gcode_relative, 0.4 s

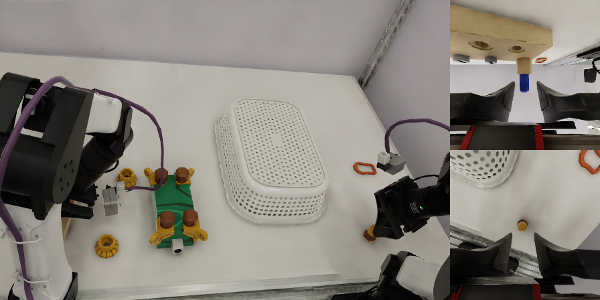R 160 -359 63, 46 21 -86, 43 -90 1, 53. L 213 358 81, -12 61 -79, -98 -18 1, 53. Camera -249 190 731, 66 -24 -71, -15 -97 19

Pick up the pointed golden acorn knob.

T1 G91 G1 X4.7 Y6.8 Z-19.2 A0.7 B0.6 C0.0 S53.0
T2 G91 G1 X10.5 Y-22.8 Z26.8 A-0.7 B-1.6 C0.3 S53.6
